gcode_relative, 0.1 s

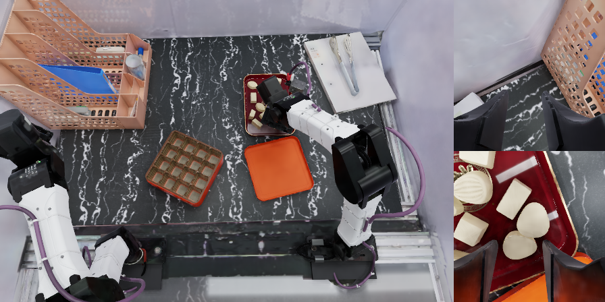R 397 -149 25, 44 -21 -87, -42 -91 1, 50. L 259 518 246, 47 78 -42, 88 -46 13, 39. Camera -10 23 894, 34 0 -94, -1 -100 -1

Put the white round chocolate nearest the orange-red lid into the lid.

T1 G91 G1 X0.7 Y-0.6 Z-0.5 A0.1 B-0.1 C0.1 S47.3
T2 G91 G1 X0.0 Y0.0 Z0.0 A0.0 B0.0 C0.0 S40.2
